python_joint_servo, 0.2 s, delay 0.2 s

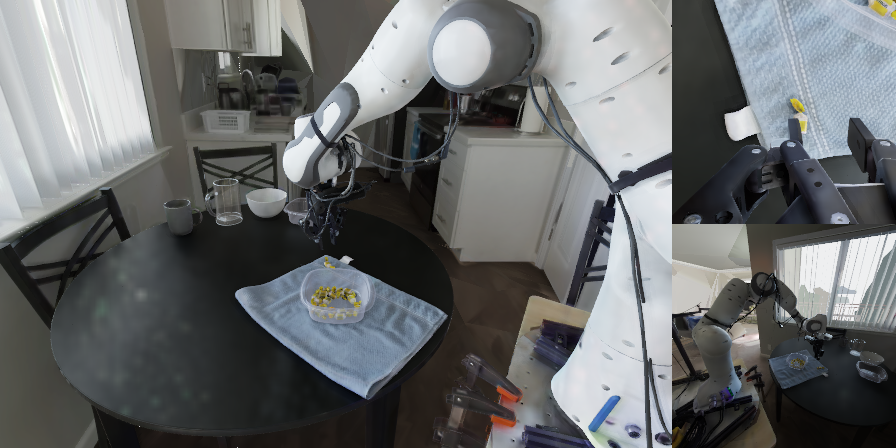R joints 15 40 -27 -102 14 134 10, 636 -130 106, -7 -12 -99, 44 89 -14, 35. Camera 139 569 548, 51 -76 -41, -83 -56 2
arm.servo_j([0.256, 0.691, -0.468, -1.772, 0.240, 2.340, 0.177])
arm.gripper.move(0.035)

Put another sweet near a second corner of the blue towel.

arm.servo_j([0.531, 0.400, -0.557, -2.228, 0.058, 2.494, 0.370])
